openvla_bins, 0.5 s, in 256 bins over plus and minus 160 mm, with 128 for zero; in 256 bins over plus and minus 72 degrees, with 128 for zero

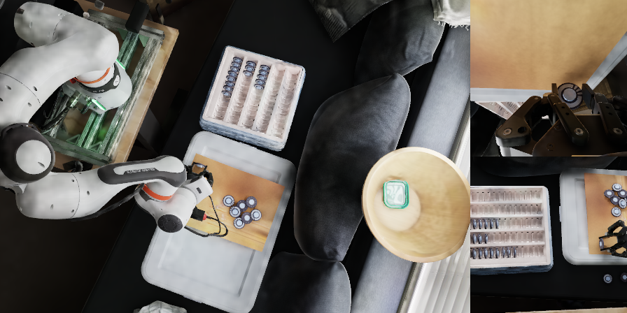R -127 39 1373, 15 -44 88, -96 -30 2, 41. Camera 1200, 0 -22 -98

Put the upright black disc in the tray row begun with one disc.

128 128 128 129 128 128 160
